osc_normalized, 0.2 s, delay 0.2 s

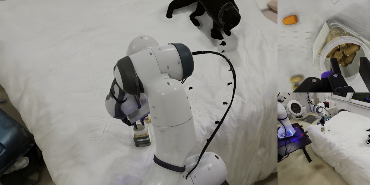R 532 -104 121, 0 -19 -98, -10 98 -19, 29. Camera -607 420 1454, 67 -31 -68, -42 -91 0

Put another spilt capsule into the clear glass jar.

[-0.001, 0.001, 0.002, 0.000, 0.000, 0.000, 0.35]
